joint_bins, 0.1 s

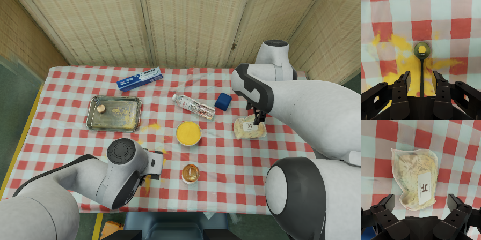R joints -10 35 1 -98 -7 114 34, 573 -362 93, -34 -5 -94, -93 -10 34, 85. L joints -16 3 -8 -158 0 161 27, 354 91 68, -1 -1 -100, -99 11 1, 36. Camera 252 -52 865, 37 0 -93, -1 -100 0

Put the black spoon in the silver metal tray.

127 132 128 128 127 131 127 254 127 135 130 128 135 135 123 108
